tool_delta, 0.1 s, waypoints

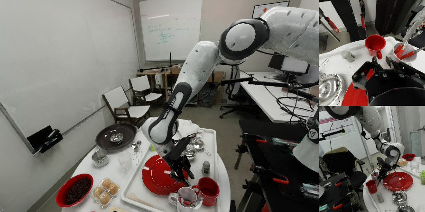R 97 585 382, 57 70 -43, -61 1 -80, 40. Camera 669, -3 44 90, 100 8 0

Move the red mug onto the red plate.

R499498500499499499499
